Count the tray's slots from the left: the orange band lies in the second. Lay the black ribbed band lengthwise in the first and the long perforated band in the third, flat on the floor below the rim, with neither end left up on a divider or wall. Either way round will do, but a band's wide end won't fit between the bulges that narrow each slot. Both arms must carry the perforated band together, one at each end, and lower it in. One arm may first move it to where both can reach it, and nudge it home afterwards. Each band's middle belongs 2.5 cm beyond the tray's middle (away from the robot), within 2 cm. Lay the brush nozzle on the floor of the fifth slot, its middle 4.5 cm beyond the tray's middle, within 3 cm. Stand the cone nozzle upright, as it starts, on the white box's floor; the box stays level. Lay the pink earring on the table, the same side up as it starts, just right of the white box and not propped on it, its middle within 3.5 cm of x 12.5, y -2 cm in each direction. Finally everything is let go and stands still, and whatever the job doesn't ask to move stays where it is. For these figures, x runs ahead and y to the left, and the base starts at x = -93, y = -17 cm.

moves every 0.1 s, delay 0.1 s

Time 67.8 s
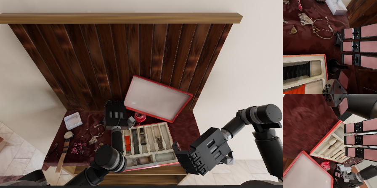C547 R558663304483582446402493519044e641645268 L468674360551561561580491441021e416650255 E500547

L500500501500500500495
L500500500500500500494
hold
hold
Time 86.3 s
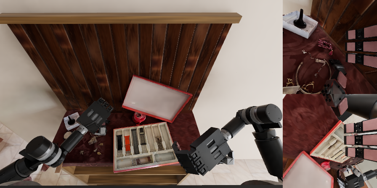C547 R558663304483582446402493519044e641645268 L444673361566571524524511404048e350643261 E500547

L500502501
L499504503
L498507503
L498510503500499501500
L499511502500499501496e510509488
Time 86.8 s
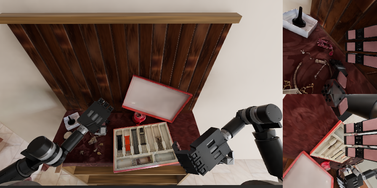C547 R558663304483582446402493519044e641645268 L444676362565572525524512404048e352644259 E500547

L499511502e511509486
L499510501
L500506500
L500503500500500500495
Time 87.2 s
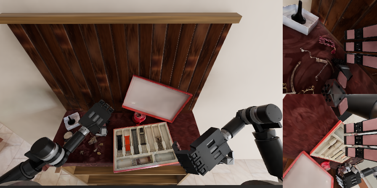C547 R558663304483582446402493519044e641645268 L444679363565572525524512404044e354646256 E500547

L500501501500500500495
L500501502500500500493
L500500502500500500493
L500500501500500500493
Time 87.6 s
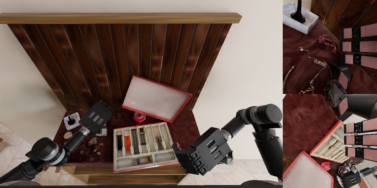C547 R558663304483582446402493519044e641645268 L444679364565572525524511404031e355646256 E500547

L501500501500500500493
L500499501
L500497501
L500491500
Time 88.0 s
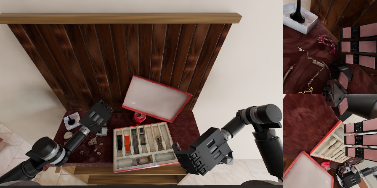C547 R558663304483582446402493519044e641645268 L444679364565572525524511404023e354646257 E500547

L500487498
L499485498
L499484498
L500487498
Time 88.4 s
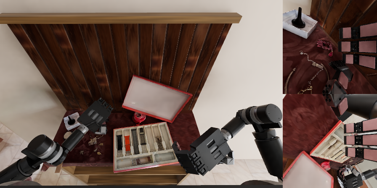C547 R558663304483582446402493519044e641645268 L444673363565572525524511404023e352644260 E500547

L500491498
L499496499
hold
hold
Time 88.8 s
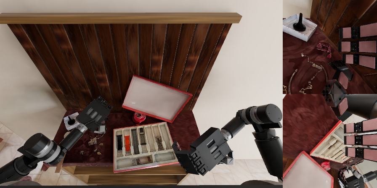C547 R558663304483582446402493519044e641645268 L444671362565572525524512404023e350642261 E500547

hold
L506499496501503500500
L512498493502506499500
L522496487503513498500
L531496481503519498500
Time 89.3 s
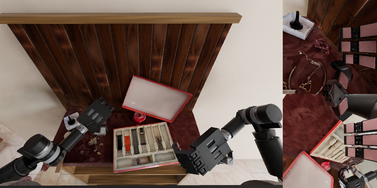C547 R558663304483582446402493519044e641645268 L450669359569570519513514402023e350642261 E500547

L539496479504523497500
L545495478504527496500e506502502
L547498478503528497500
L549498481503529497500
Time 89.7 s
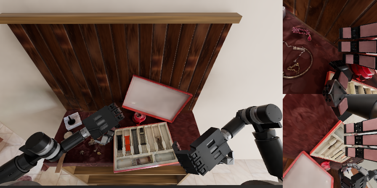C547 R558663304483582446402493519044e641645268 L469668349575566493475519405023e352642265 E500547

L552498483501530497500
L553499486501531498500e535491550
L553500488501531502500
L553501490500531505500
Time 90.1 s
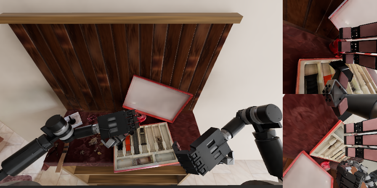C547 R558663304483582446402493519044e641645268 L492668342565565460434520427023e367638281 E500547

L550502492502529509500
L548502493504527513500e576468547
L539503494505522515500e572470533
L533503495506517515500
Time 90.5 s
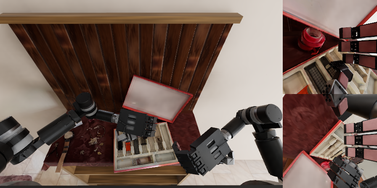C547 R558663304483582446402493520044e641645268 L511670338531575442409507460023e392626302 E500547

L522502497505512511500
L514500498503507507500
L506501499502503503500e518498498
Le508504495
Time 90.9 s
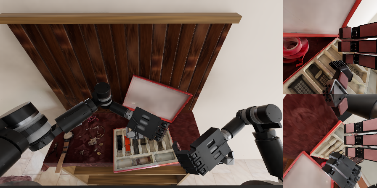C547 R558663304483582446402493519044e641645268 L517671338515582444404498472023e407617308 E500547

hold
hold
hold
hold
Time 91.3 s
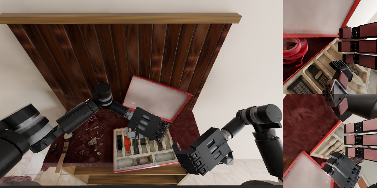C547 R558663304483582446402493519044e641645268 L517671337515581444404498471023e409618307 E500547

hold
hold
L499501501499499500500
L499502502
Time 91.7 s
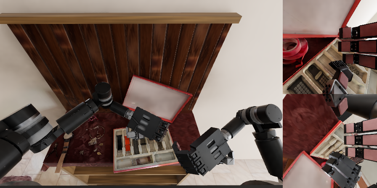C547 R558663304483582446402493519044e641645268 L517671337516581444404498471023e409619306 E500547

L499504503500498499500
L499505503499497498500e503511490
L498506502e506510489
L500505502499498499500
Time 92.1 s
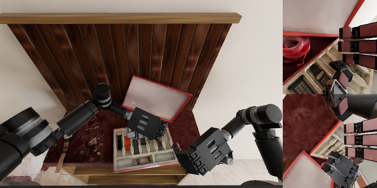C547 R558663304483582446402493519044e641645268 L517673339519580443405500468023e409621304 E500547

L500504501500499499506
L499503500500500500506
L500501500499500500510
L500500500500500500511
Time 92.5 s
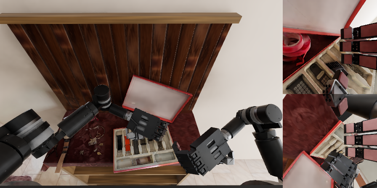C547 R558663304483582446402493519044e641645268 L517674339519580443405500468036e410622303 E500547

hold
hold
hold
hold
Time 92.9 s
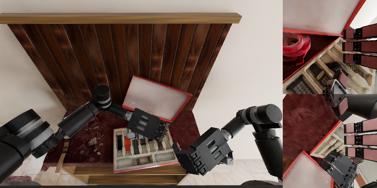C547 R558663304483582446402493519044e641645268 L517674339519580444405500468038e410622303 E500547

hold
L500500500500500500507
L500500500500499500507
hold
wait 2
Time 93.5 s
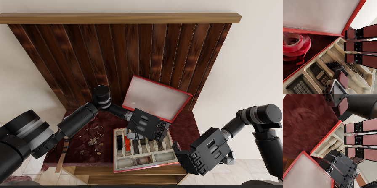C547 R558663304483582446402493519044e641645268 L517674339520580444406500467044e410622303 E500547

hold
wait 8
L500497500
L500493500
L496487501499498497500
